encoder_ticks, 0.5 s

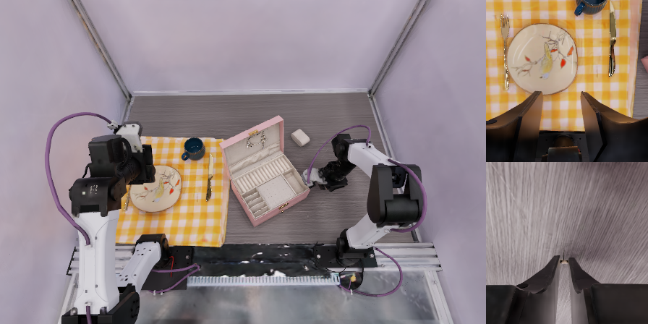R joints 0 93 53 -57 -14 -104, 243 -293 29, -10 24 -96, 97 24 -4, 9. L joints 2 48 73 -68 1 1, 195 309 284, 74 0 -68, 0 -100 0, 40. Camera -168 20 947, 50 1 -87, 0 -100 -1
2048,3101,2656,1405,1883,863,9,2066,2596,2882,1277,2064,2060,40

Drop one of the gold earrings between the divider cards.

2274,2999,2797,1232,1840,1131,0,2066,2596,2882,1277,2064,2060,40
